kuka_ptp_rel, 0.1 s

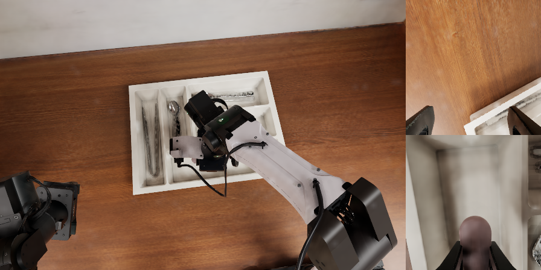R joints 31 113 84 -55 -11 -55, 324 -18 80, -1 22 -98, 100 -6 -2, 20. L joints 9 60 50 -52 1 -67, 249 288 162, 43 5 -90, 88 -24 41, 58. Camera 162 9 756, 32 -5 -95, -11 -99 1

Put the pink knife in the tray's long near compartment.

R: PTP_REL {A1 0.09, A2 0.10, A3 0.15, A4 -0.13, A5 0.10, A6 0.00}
R: GRIP(0.0)
L: PTP_REL {A1 0.03, A2 -0.06, A3 -0.03, A4 -0.01, A5 0.01, A6 0.11}
L: GRIP(59.5)
